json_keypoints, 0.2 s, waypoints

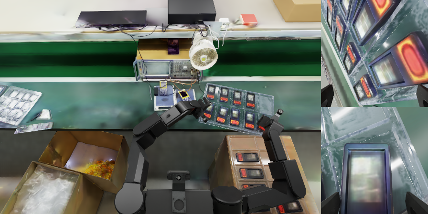R 485 -560 788, 56 -20 -80, -54 -83 -17, 69. L 574 -200 823, 36 -73 -58, -25 52 -81, 89. Camera -123 48 1860, 56 3 -83, 2 -100 -3
{"right": {"points": [417.6, -535.6, 884.5, 509.1, -522.9, 795.8, 461.0, -596.7, 780.7]}, "left": {"points": [530.5, -112.4, 892.9, 560.3, -171.4, 778.8, 588.1, -228.2, 867.7]}}

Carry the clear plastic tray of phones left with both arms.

{"right": {"points": [421.2, -531.7, 881.3, 513.2, -518.5, 793.2, 465.1, -592.7, 777.6]}, "left": {"points": [526.3, -119.6, 892.8, 555.2, -178.8, 778.4, 582.9, -236.4, 868.2]}}
